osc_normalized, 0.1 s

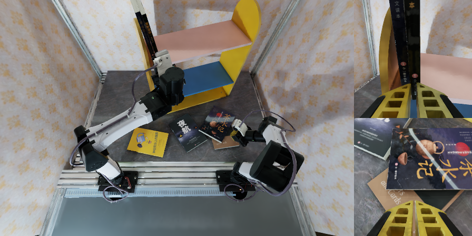R 212 -310 70, 36 55 -75, 83 -55 -1, 0. L 368 65 434, 94 34 -1, 34 -93 13, 5. Camera -112 1 854, 48 0 -87, -1 -100 0

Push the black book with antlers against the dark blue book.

[0.000, 0.000, 0.000, 0.000, 0.000, 0.000, 1.00, 0.012, 0.004, 0.002, -0.002, -0.002, 0.009, 0.91]
